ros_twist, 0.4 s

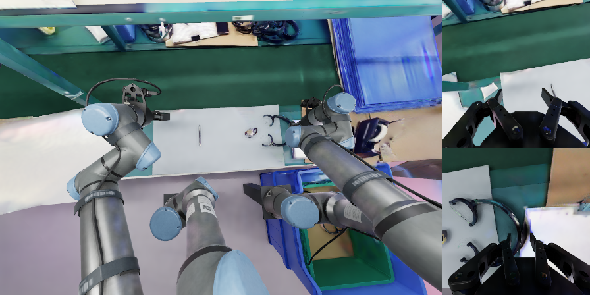R 368 -387 39, 0 0 -100, -9 -100 0, 46. L 439 298 184, 43 -7 -90, -18 -98 -1, 88. Camera 166 53 799, 17 -4 -98, -7 -100 3

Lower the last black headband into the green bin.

right_twist: {linear: {x: 0.000, y: 0.001, z: -0.012}, angular: {x: 0.00, y: 0.02, z: -0.02}}
right_gripper: {position: 0.006}
left_twist: {linear: {x: 0.000, y: 0.000, z: 0.000}, angular: {x: 0.00, y: 0.00, z: 0.00}}
left_gripper: {position: 0.088}
